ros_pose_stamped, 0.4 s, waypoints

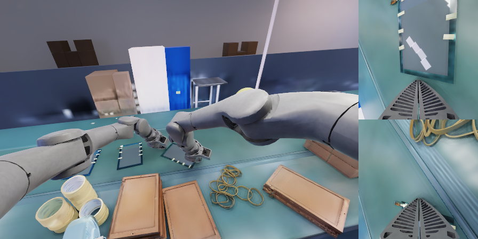R 500 -63 8, 46 -28 -84, -75 38 -54, 0. L 617 154 9, 50 -25 -83, -73 40 -56, 0. Base. Camera -115 26 632, 87 3 -50, 1 -100 -4
right_pose: {position: {x: 0.4998, y: -0.0625, z: 0.0078}, orientation: {x: -0.495, y: 0.822, z: -0.251, w: 0.130}}
right_gripper: {position: 0.0000}
left_pose: {position: {x: 0.6174, y: 0.1543, z: 0.0093}, orientation: {x: -0.491, y: 0.821, z: -0.244, w: 0.159}}
left_gripper: {position: 0.0000}
base: {forward: 0.0000, left: 0.0000, turn_left: 0.000}

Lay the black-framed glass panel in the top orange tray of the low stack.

right_pose: {position: {x: 0.4991, y: -0.0608, z: 0.0083}, orientation: {x: -0.496, y: 0.821, z: -0.252, w: 0.132}}
left_pose: {position: {x: 0.6156, y: 0.1533, z: 0.0088}, orientation: {x: -0.489, y: 0.822, z: -0.245, w: 0.158}}
base: {forward: 0.0000, left: -0.0001, turn_left: 0.000}
